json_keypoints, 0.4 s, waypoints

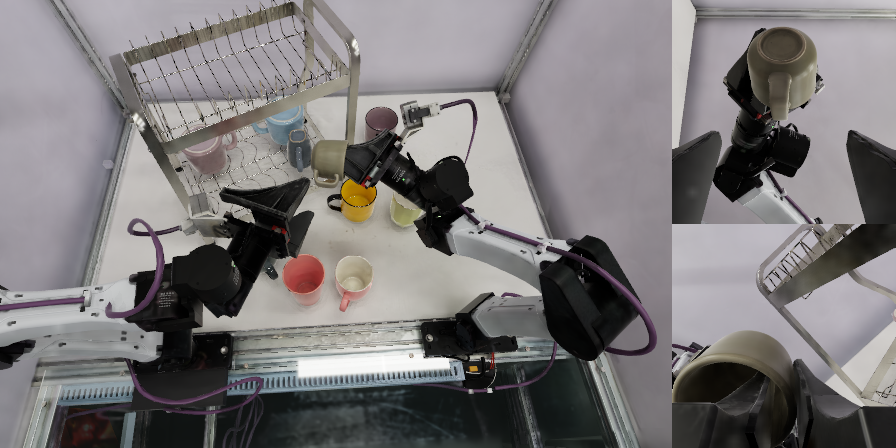R 258 -23 346, 46 80 38, 72 -9 -69, 14. L 155 30 358, 91 -42 0, 0 0 100, 88. Camera -155 -4 857, 47 -3 -88, -6 -100 0
{"right": {"points": [202.0, -118.8, 301.3, 245.3, -21.0, 358.2, 269.7, -24.0, 334.6]}, "left": {"points": [46.2, 80.8, 357.8, 155.0, 30.2, 412.1, 155.0, 30.2, 303.6]}}

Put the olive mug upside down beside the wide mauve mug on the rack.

{"right": {"points": [202.0, -118.9, 301.3, 250.4, -21.6, 353.4, 264.7, -23.4, 339.5]}, "left": {"points": [52.6, 78.0, 359.4, 158.7, 22.4, 414.0, 157.6, 19.6, 305.6]}}
